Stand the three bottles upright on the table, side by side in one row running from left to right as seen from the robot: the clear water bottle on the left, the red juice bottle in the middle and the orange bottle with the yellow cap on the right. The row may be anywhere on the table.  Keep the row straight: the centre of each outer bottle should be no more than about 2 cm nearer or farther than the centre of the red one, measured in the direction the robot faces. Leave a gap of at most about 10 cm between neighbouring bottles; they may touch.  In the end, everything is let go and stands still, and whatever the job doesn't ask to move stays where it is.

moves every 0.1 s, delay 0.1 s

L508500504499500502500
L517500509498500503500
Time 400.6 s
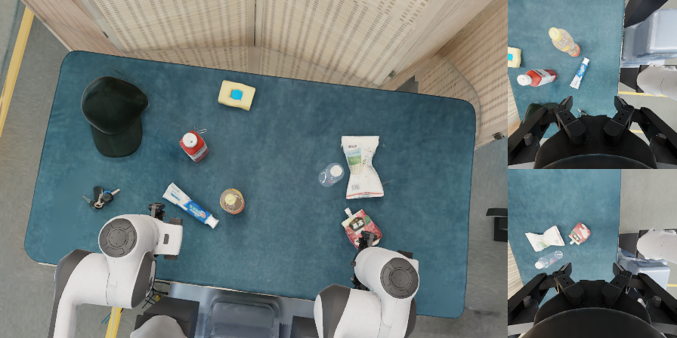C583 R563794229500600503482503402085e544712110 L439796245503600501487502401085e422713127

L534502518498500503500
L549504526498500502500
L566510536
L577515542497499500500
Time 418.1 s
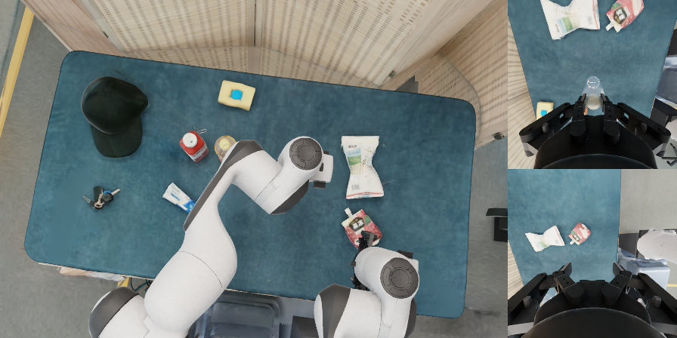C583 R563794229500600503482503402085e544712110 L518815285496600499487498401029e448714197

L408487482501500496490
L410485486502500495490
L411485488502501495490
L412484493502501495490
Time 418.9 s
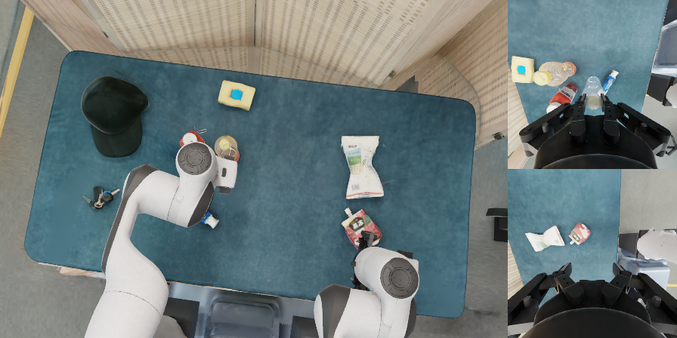C583 R563794229500600503482503402085e544712110 L461815281495600497487497401029e432705178

L424487527503501495490
L434487541503501495490
L444488553503501496490
L463495568502501496490
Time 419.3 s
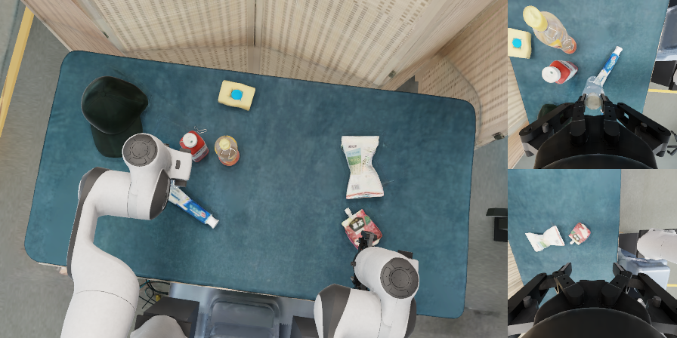C583 R563794229500600503482503402085e544712110 L436815287497600498488498401029e428705179

L478503578502501497490
L495516576501501496490
L505525571500501496490
L508527554501502496490
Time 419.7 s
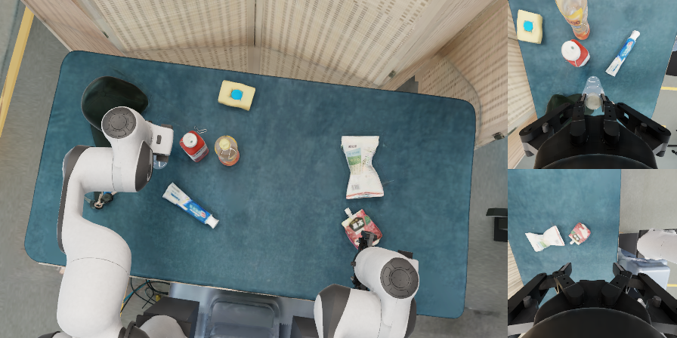C583 R563794229500600503482503402085e544712110 L426818304496600499488498401029e428709193

L507523540501502496490
L506509526502501496490
L506495517502501496490
L505485513503501496490
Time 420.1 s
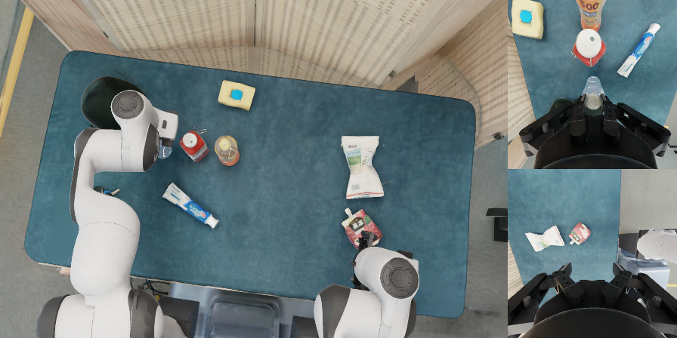C583 R563794229500600503482503402085e544712110 L427829313496600497488496401029e429716206

L505481511503501496490
L505481510503501496490
L505483509503501496490
L504485506502501497490
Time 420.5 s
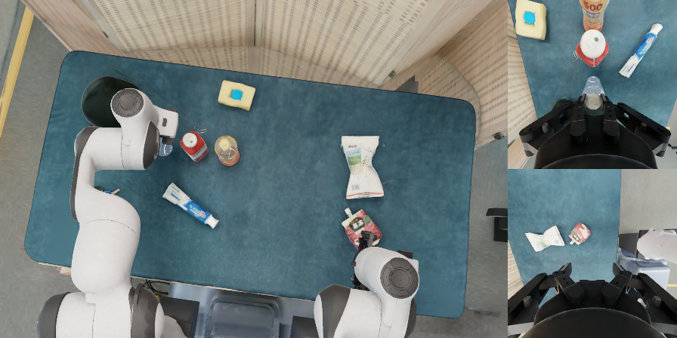C583 R563794229500600503482503402085e544712110 L428828314497600498487498401029e429716207

L502489502
L500494499
L499498496
L499501496
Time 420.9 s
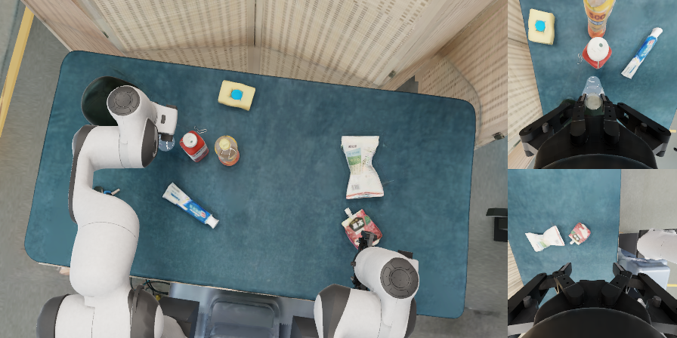C583 R563794229500600503482503402085e544712110 L428825316500600500487500401029e429716206

L499502497
L500502498
hold
hold
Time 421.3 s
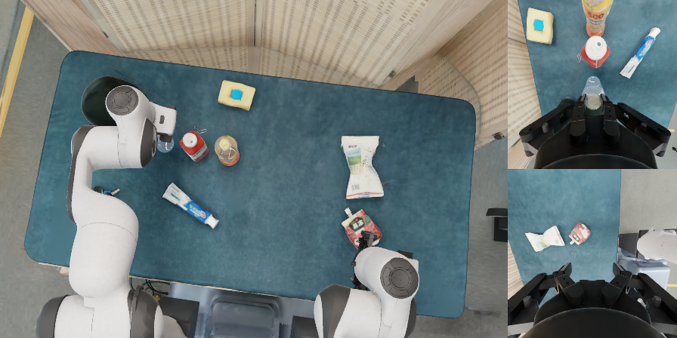C583 R563794229500600503482503402085e544712110 L428825316500600499487499401029e429716206

hold
hold
hold
hold
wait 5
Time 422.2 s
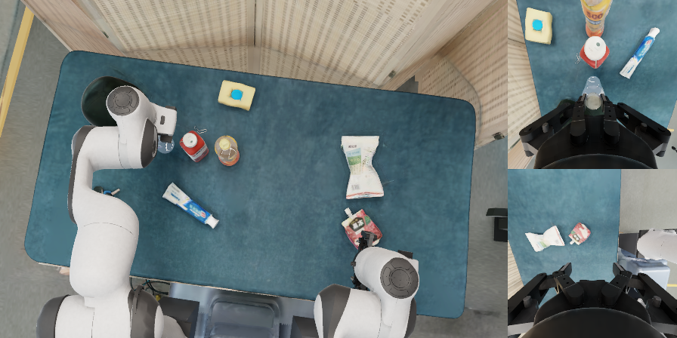C583 R563794229500600503482503402085e544712110 L428825315500600499487499401029e429716206

hold
L500506501
L500513501
L500517501
L500520502
L501518503
L501515504
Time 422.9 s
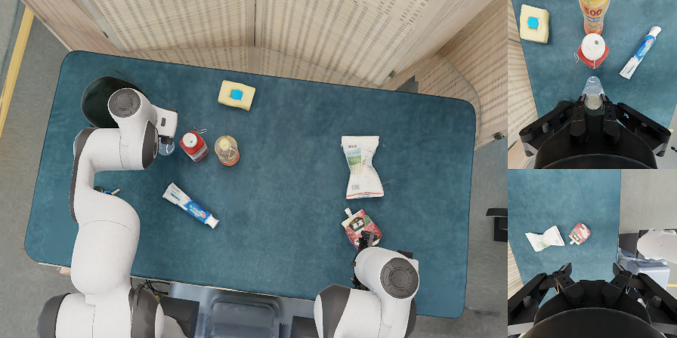C583 R563794229500600503482503402085e544712110 L428829314500600498487498401029e429716206

L501510505
L501506505
L501504505502500500524
L500503505502500500524
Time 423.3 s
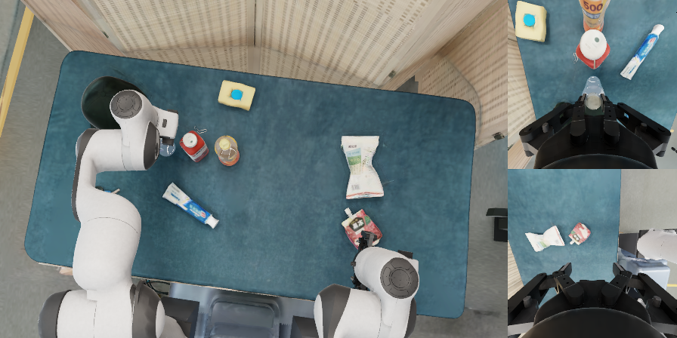C583 R563794229500600503482503402085e544712110 L428831314499600498487498401029e429717208

L500504505502500500524
L500504503501500500518
L500505500
L501505499
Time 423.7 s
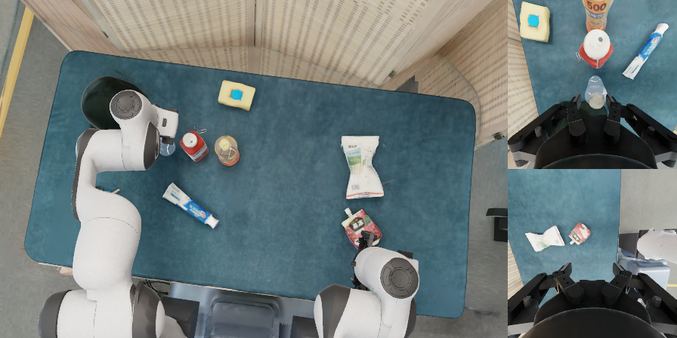C583 R563794229500600503482503402085e544712110 L428831316499600500487500401053e429717208

L501505499
L500505499
L501504499
L501503499
hold
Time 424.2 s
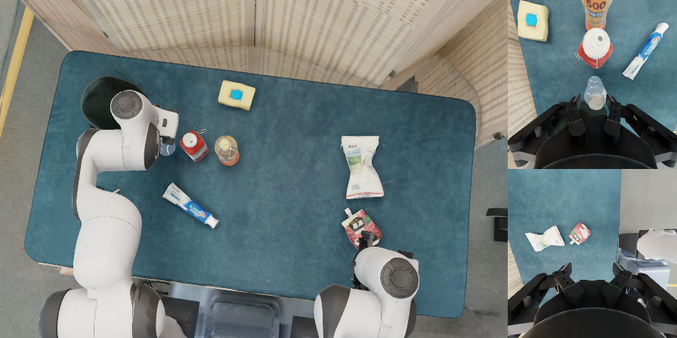C583 R563794229500600503482503402085e544712110 L428832315499600500487500401053e429717208

hold
L500489500500500500532
L500479500500500500532
L500459498500500500531
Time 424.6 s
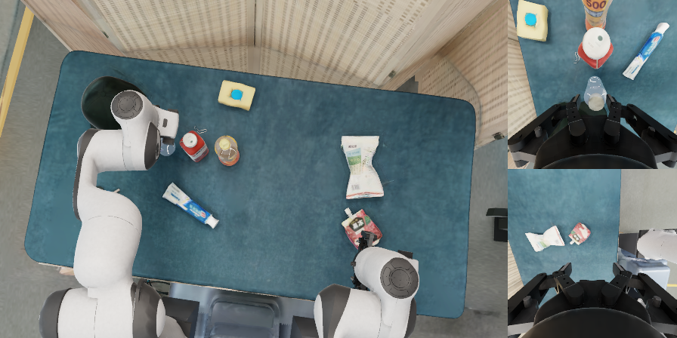C583 R563794229500600503482503402085e544712110 L428832315499600500487500401060e429717208

L500441495500500500518
L500424485499500500505
L499416477
L498427468
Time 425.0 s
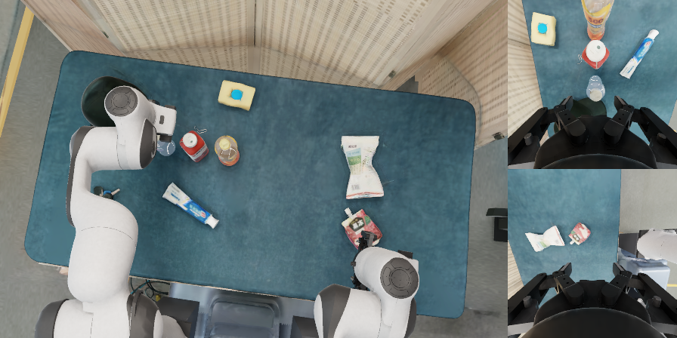C583 R563794229500600503482503402085e544712110 L429819315500600501487501401085e429714202

L497442462
L496471464
L495495467498499502500
L495506474497499502500
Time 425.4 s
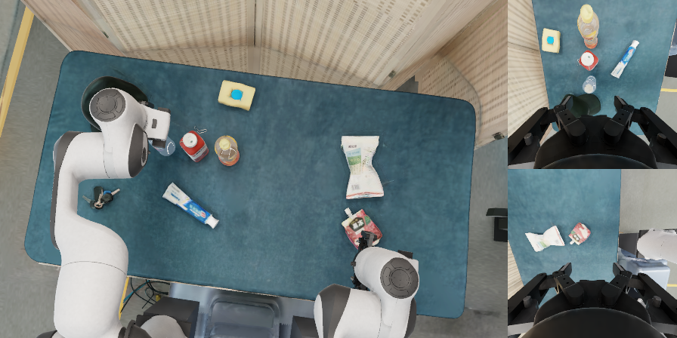C583 R563794229500600503482503402085e544712110 L429802309502600502486502401085e428709192

L495507482498499503500
L495502490
L495498494
L495495495
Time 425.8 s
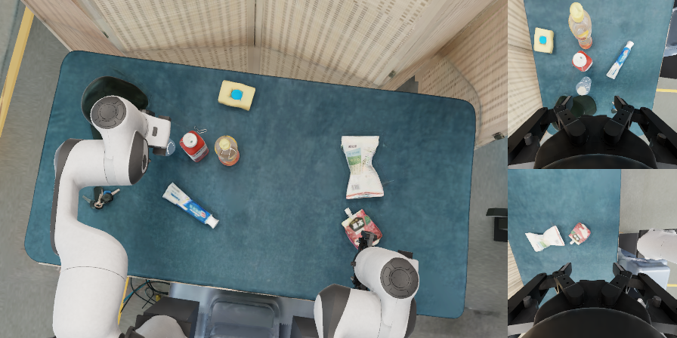C583 R563794229500600503482503402085e544712110 L429805304502600499486500401085e428708189

L495495495
L495495495
L496497496
L497498497
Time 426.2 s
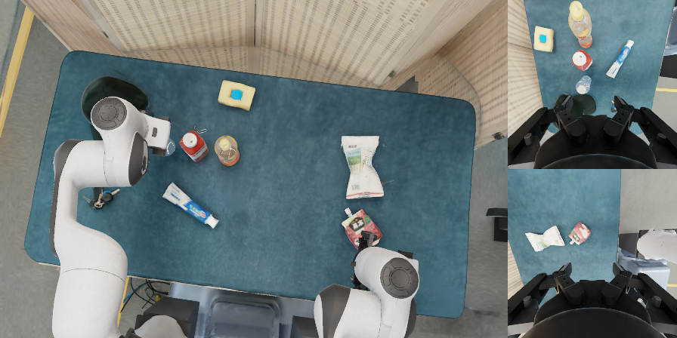C583 R563794229500600503482503402085e544712110 L429804303501600500487500401085e428708188

L499500498
hold
hold
hold
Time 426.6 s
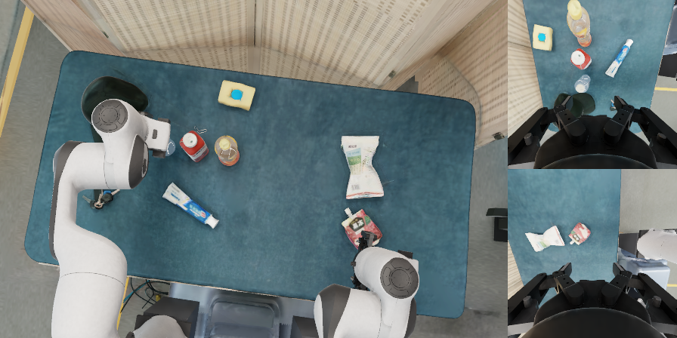C583 R563794229500600503482503402085e544712110 L428803302499600500487500401085e428707187

hold
hold
hold
hold
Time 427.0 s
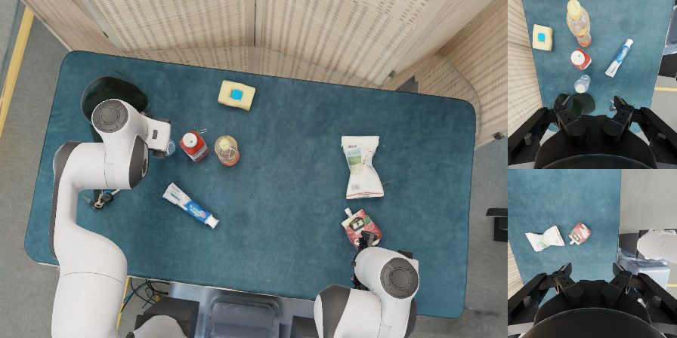C583 R563794229500600503482503402085e544712110 L428803302499600500487500401085e428707187

hold
hold
hold
hold
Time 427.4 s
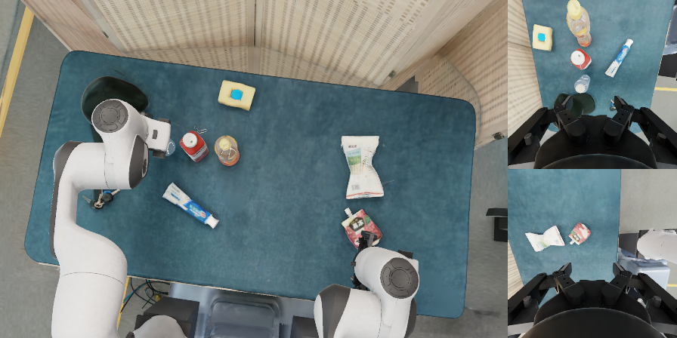C583 R563794229500600503482503402085e544712110 L428803302499600500487500401085e428707187

hold
hold
hold
hold
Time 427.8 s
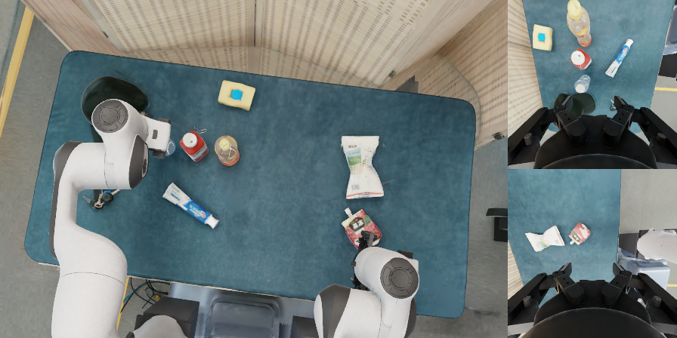C583 R563794229500600503482503402085e544712110 L428803302499600500487500401085e428707187

done
